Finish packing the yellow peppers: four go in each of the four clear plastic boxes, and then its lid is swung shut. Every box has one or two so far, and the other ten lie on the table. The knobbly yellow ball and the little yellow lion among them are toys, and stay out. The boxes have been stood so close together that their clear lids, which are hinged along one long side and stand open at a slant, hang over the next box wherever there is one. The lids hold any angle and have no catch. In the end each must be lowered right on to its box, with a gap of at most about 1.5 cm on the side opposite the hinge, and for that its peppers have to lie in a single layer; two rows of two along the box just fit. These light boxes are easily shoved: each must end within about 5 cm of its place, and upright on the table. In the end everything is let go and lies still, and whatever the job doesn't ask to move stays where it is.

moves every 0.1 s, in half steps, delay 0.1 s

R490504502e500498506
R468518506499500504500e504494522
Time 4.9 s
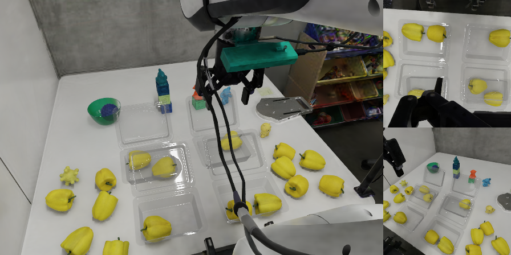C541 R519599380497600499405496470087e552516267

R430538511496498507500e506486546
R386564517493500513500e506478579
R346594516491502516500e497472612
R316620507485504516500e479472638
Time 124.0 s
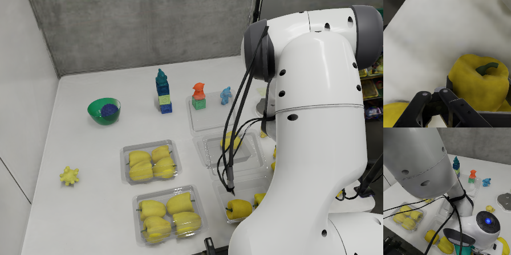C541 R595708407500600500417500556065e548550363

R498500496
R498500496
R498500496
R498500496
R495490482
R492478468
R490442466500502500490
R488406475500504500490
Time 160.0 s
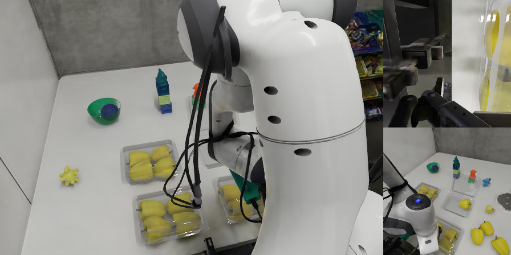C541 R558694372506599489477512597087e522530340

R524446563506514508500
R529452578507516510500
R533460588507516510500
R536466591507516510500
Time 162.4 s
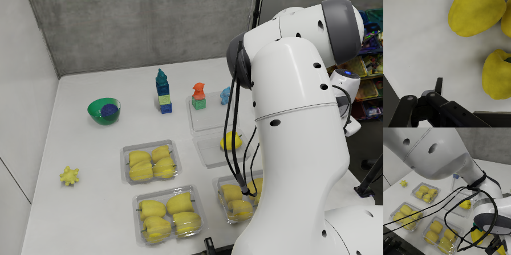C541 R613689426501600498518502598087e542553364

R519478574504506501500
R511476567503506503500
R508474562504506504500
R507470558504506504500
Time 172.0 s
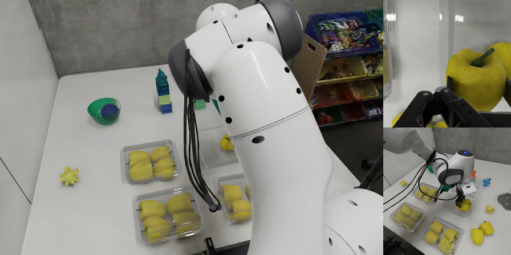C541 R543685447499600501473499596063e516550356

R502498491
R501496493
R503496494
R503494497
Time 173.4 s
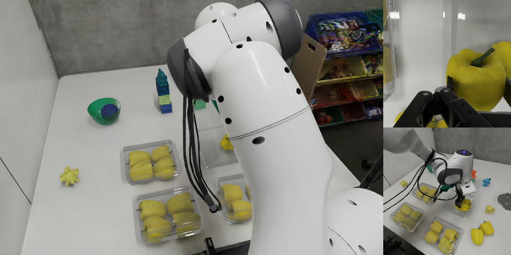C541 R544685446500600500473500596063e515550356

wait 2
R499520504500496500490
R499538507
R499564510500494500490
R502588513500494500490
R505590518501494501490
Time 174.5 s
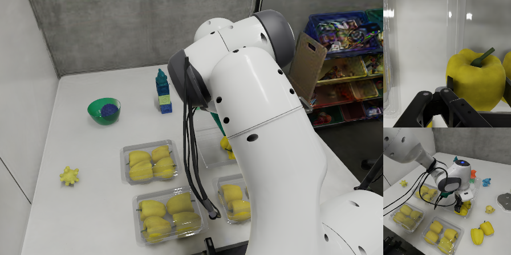C541 R544698445502600498471502596063e515557360

R500532524504498504490
R499524521504498504514
R502520521504498504512
R501518520504498504512
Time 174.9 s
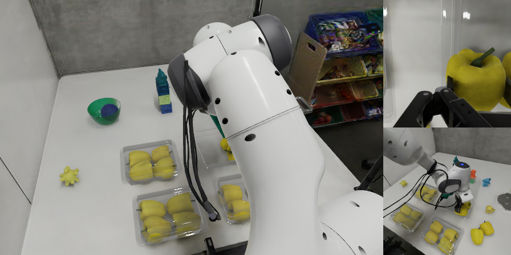C541 R543699445502600499471502596069e515559361

R501520520504498504506
R502518515
R503516511
R502510507
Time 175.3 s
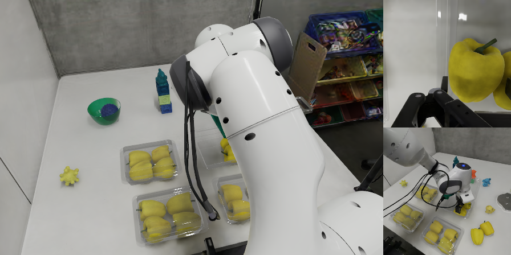C541 R544702447500600500470500595075e516560362

R499504504
hold
hold
R499496499
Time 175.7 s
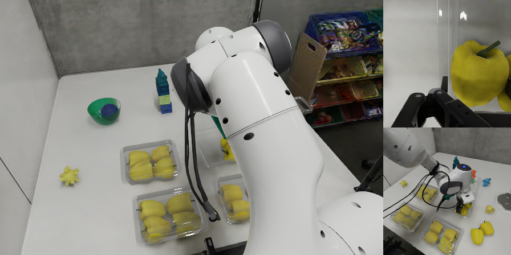C541 R544702448500600501470499595075e516561363

R500474497
R500450497
R512436490499514499500
R526426481497528500500
R541432462494542500500
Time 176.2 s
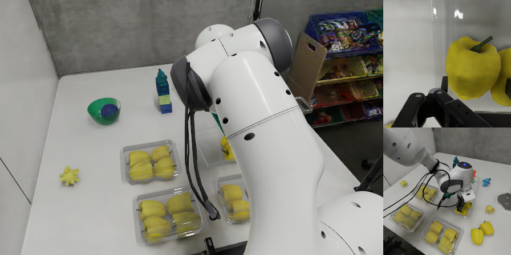C541 R545698451501600503473497596075e516559362

R550442446493550502500
R557454438494556503500
R557462435493556505500
R557468435493558505506
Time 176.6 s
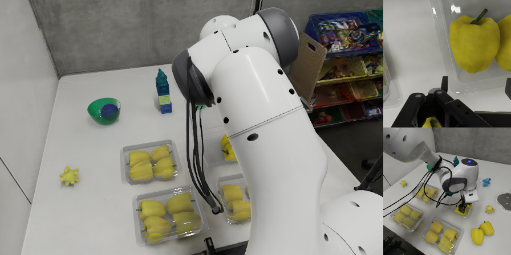C541 R555692447502600503497497600075e518555360

R554470438493558505506
R553470440495558506506
R551472441496558504500
R551472441495558506500
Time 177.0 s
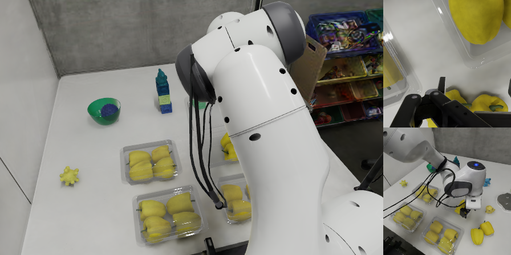C541 R566690442502600502524497597082e519553360

R550474443495558506500
R550476443495558506500
R547478446496556507500
R531480455496542507500
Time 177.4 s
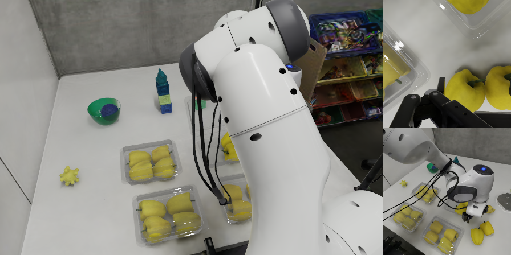C541 R576689437503600502549497587082e520552360

R525482458496538507500
R521482462496536507500
R518482465498534509500
R514484467498530509500
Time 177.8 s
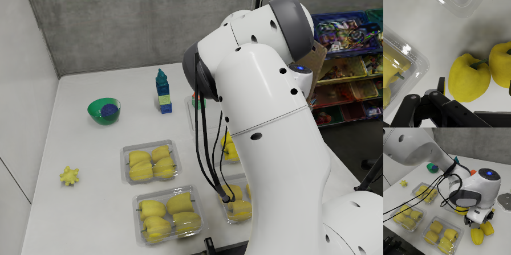C541 R583688433503600502563497577082e522552360

R510486468496526507500
R507488471496524507500
R503488473496522507500
R505490474497522506500
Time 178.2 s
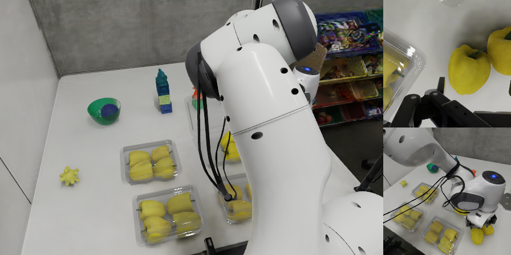C541 R586688432503600501569497572082e523552360

R506490473497520506500
R505492474497518506500
R501490479497514506500
R496490480497512506500
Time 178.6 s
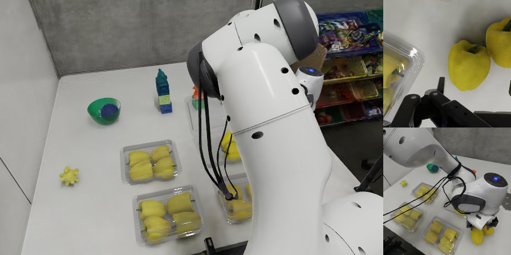C541 R588688430503600502574497567082e523552360

R494490483497510506500
R492490485496508504500
R492490485496506504500
R492490485496506504500
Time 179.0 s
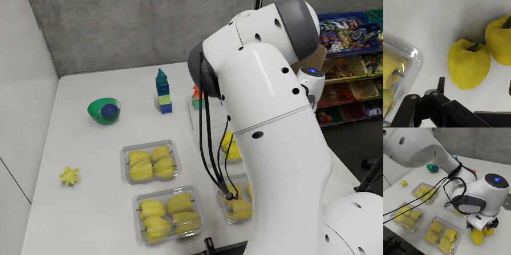C541 R588688430502600501575498566082e524551360

R492490488
R493490490
R494492495
R496496496
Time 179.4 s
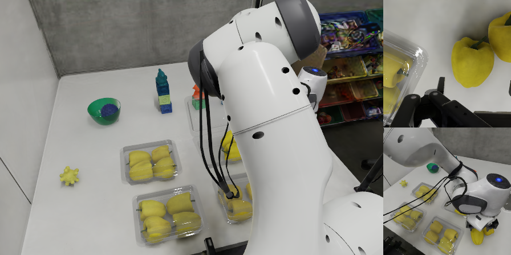C541 R587687428500600500577500564082e524551360

hold
hold
hold
hold
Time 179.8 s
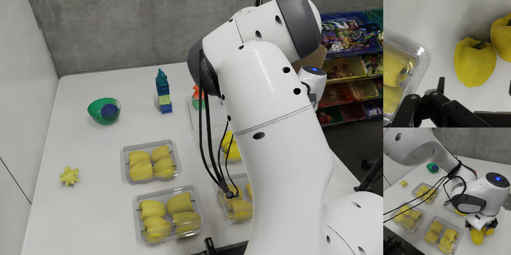C541 R587687428500600500577500564082e524550359

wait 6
R507522504500504500500
R510544507500506500500
R513574507500508500505
R515598511501508499505
R515596516503508497500
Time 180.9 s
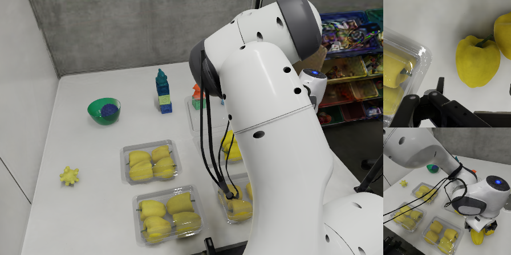C541 R587694426499600498579502561087e525554362

R513590518504504496500
R512582519
R508568521
R508558521
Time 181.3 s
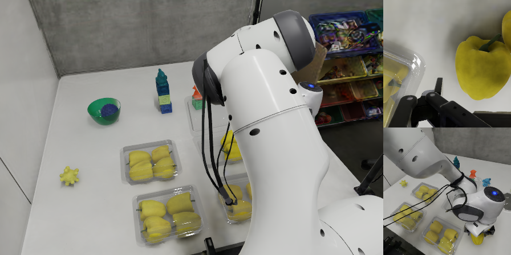C541 R588703426500600498580502560087e526560365

R509542519
R508530518
R508522518506498500460
R506518517506498500460
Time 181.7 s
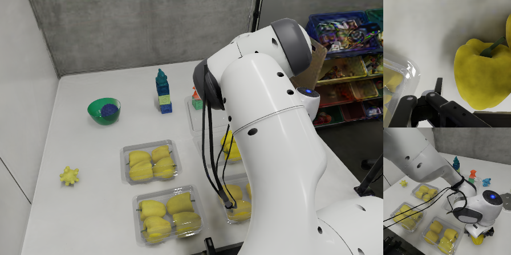C541 R588706427500600498580501559085e526563367

R506516514506498500460
R505516510504498498460
R506512505503498500468
R503514503501498499470
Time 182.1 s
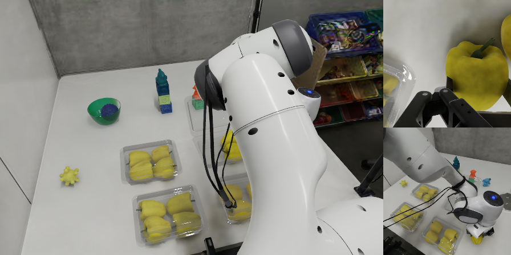C541 R588706429500600500580500560064e527564367

R503514500501498499471
R503514500500498497471
R503514500
R503514500
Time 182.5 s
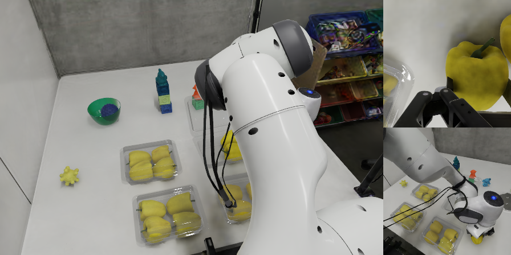C541 R588706429500600500580500560064e527563367

R501514499
R501514499
R498502485
R495490470
R492456471499498499490
R488422472499496499490
R463408487499482501490
R436404501499472501490
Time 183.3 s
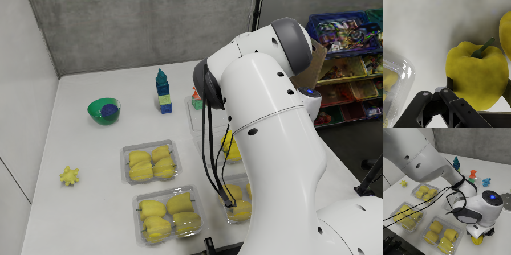C541 R589702429502600501578498562064e525561365

R427418503499470504490
R415432503496466504490
R414442502493464505490
R425452499493466505490
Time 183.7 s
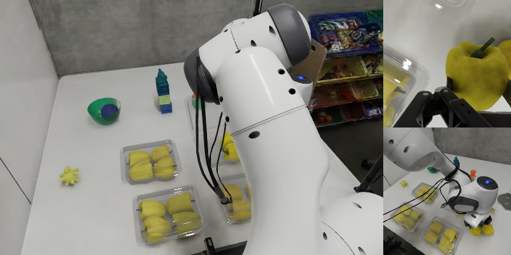C541 R578694434502600503567497574064e521555361

R422452502493466505490
R421452506494464503490
R428456504494466503490
R423456510494464503490
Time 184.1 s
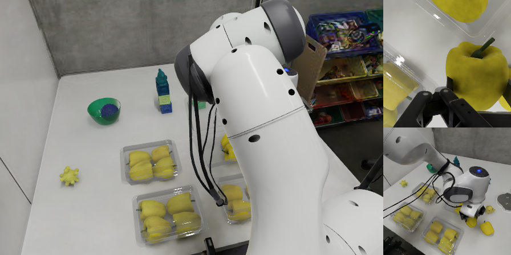C541 R567690438502600503553496585064e517552358

R417456513492462503490
R427460511492466503490
R421462515493466505490
R420462516494464503490
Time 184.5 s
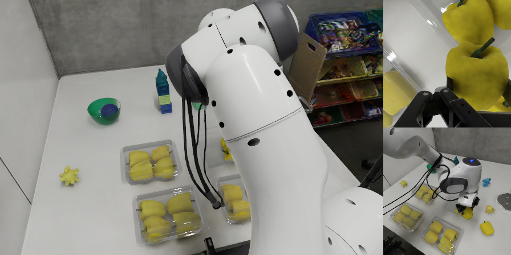C541 R556686443502600503537497593064e514551356

R427466511494466503490
R421468515493464502490
R417468516492462503490
R426472513492466503490
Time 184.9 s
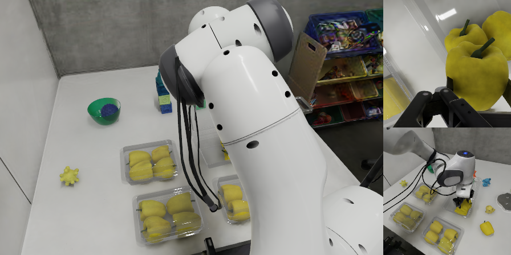C541 R545684448501600503520497598064e512551355

R423474516493464502490
R421476517492462500490
R430480514493466499490
R430488517493466499490
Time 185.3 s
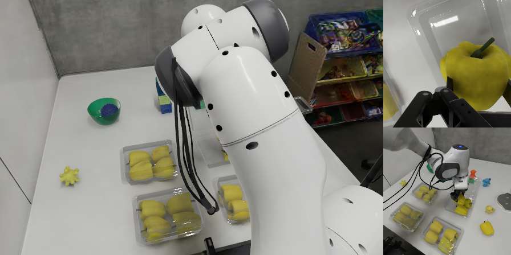C541 R533681453499600503502497600064e510551354

R438496517493468499490
R447502513493470496490
R457504512493474496490
R469508507493478496490
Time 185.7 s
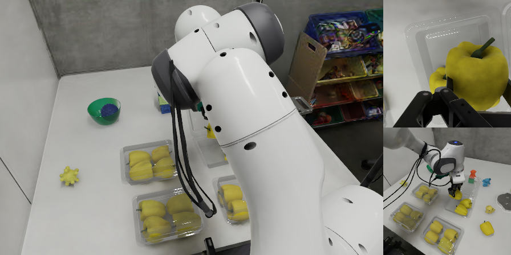C541 R523681457498600504487496599064e509553355

R477512501493482496490
R484512499493484496490
R489512498493486496490
R491510498493488496490
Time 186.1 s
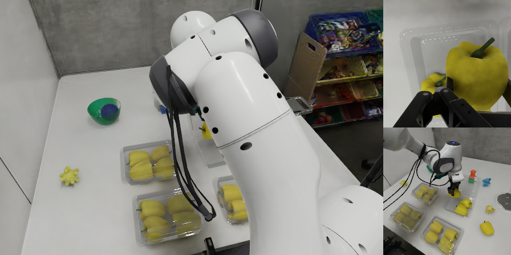C541 R520683458499600503480496598064e508556356

R493510496493488496490
R493508496491488498490
R494506495493490499490
R497502494493494499490
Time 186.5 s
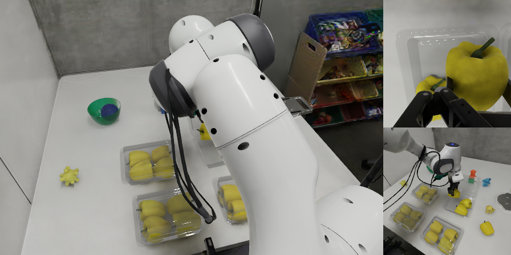C541 R518685459499600503475497597064e508558357

R500498492494496497490
R501494490494496497490
R501494490494496497490
R502494489494498497490
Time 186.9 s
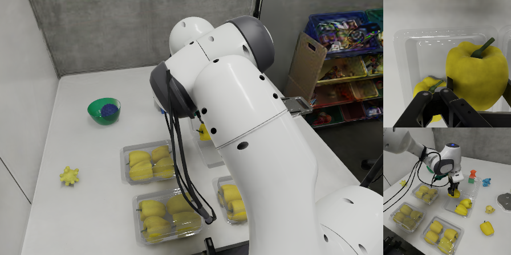C541 R518686460499600503474497597064e508559357

R502494489494498497490
R502494489494498497490
R500494492
R501494496
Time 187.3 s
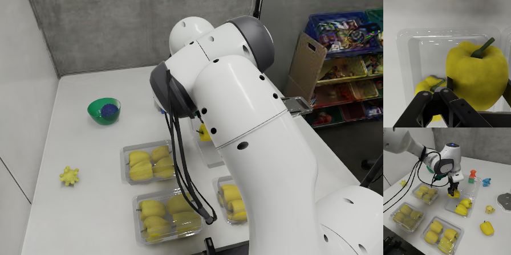C541 R518686459500600501472499596064e508559357

R503494497
R503494497
R501496499
R500496497
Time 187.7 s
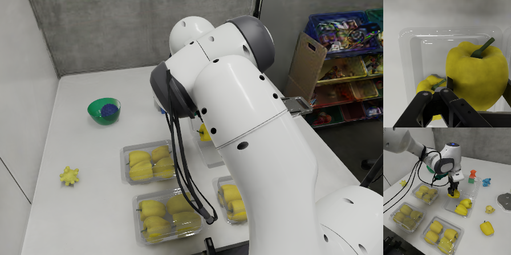C541 R518686459500600500472500596064e508559357

R497496497
R497496497
R497496497
R497498497
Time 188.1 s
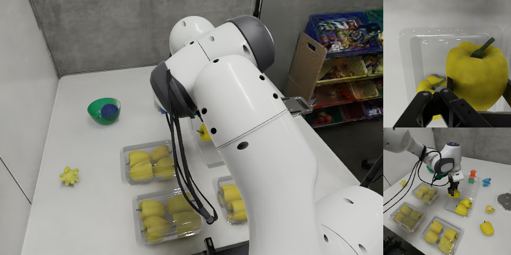C541 R518685459500600501473500596064e508558357

hold
hold
hold
R503500497
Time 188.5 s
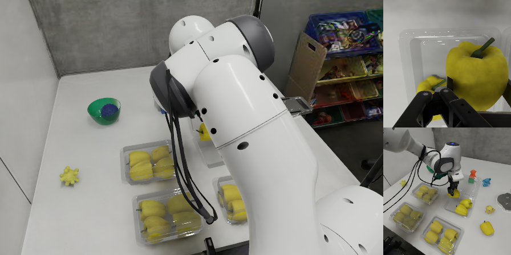C541 R518685459500600501473500596064e508558357

R503500497
R501520499500504500490
R501540501500506500490
R500566503500506500490
R498590509500506500490
R498594514501506501490
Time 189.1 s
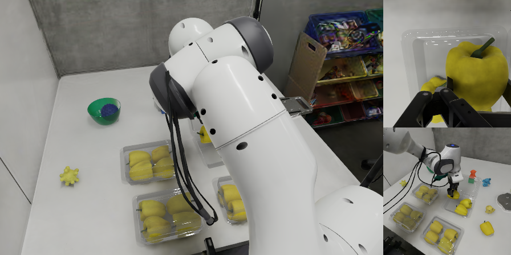C541 R518690456501600498475502597064e507561358

R497588524506504503490
R497572530507502504490
R496560531507502504490
R494542533507502504490
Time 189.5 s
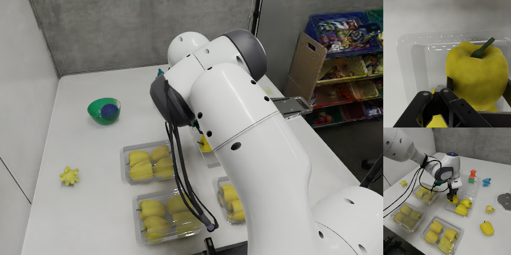C541 R519699455502600497477504597064e507566360

R493528531507502504490
R493522529507502504514
R493518529507502504512
R493518526507502504512
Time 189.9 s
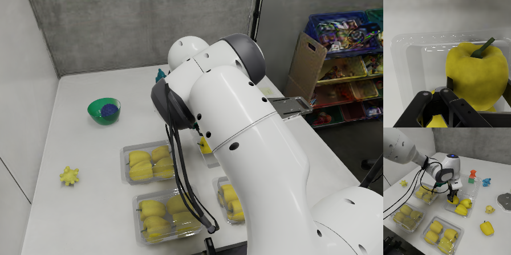C541 R519701456502600497477503597069e507568361

R494520524507502504506
R498520520504500504500
R499516513
R500508508
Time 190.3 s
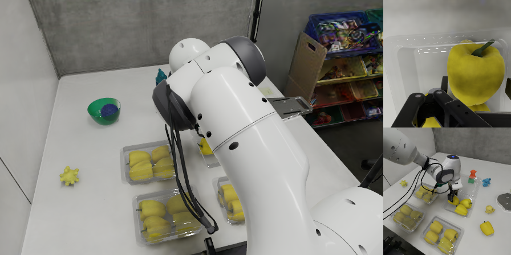C541 R518703458501600499478501598076e507570362

R499502504
R497496500
R497496497
R500496497
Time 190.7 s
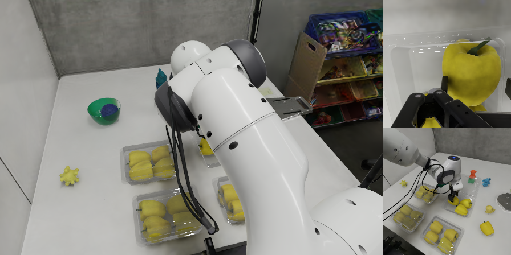C541 R518703460500600500477500597076e508571362

R500472497
R501448496
R527436492500506500500
R556430484499512499500
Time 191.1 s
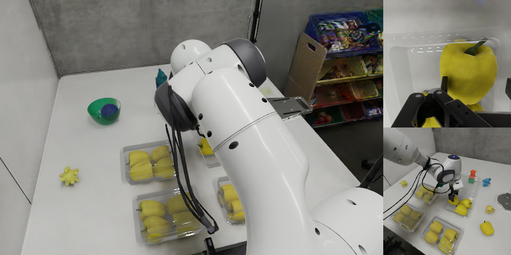C541 R518700461500600502477498597076e508569362

R574434470496516499500
R588448461494518500508
R589458457493520502508
R592466457494520503505
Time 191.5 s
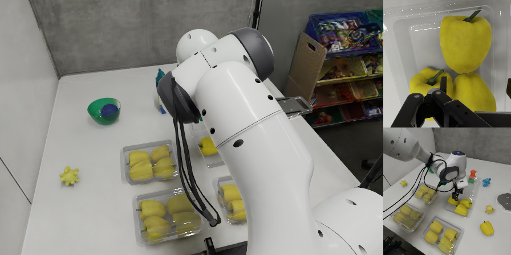C541 R530694461501600503485497599084e511565362

R565474459494516503500
R565476462494514503504
R566476463494516503500
R579474464494518503500
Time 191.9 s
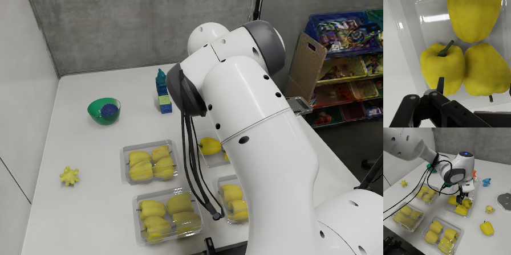C541 R542692459501600502492498600087e515562362

R561476466494514503500
R565476468496514504500
R567478466496516504500
R579478464496518504500
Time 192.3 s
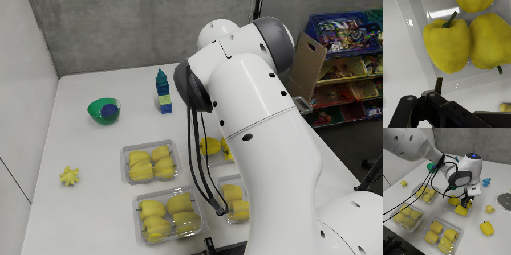C541 R554690458502600502500498600087e518561363

R560480468496514504500
R562480468496514504500
R565478468496516504500
R575478466496518504500
